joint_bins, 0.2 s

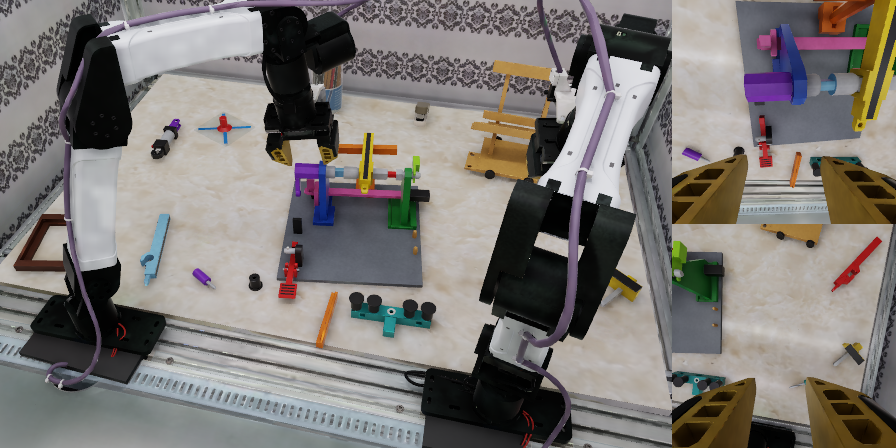R joints -16 66 77 -78 -11 -24, 234 -336 247, 41 7 -91, 18 -98 0, 35. L joints -42 107 104 -79 1 -52, 266 33 184, 9 -11 -99, 13 -98 12, 52. Camera -433 -181 755, 69 17 -70, 23 -97 -1

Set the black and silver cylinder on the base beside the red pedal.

128 128 128 128 128 128 97 142 134 140 126 128 143 142
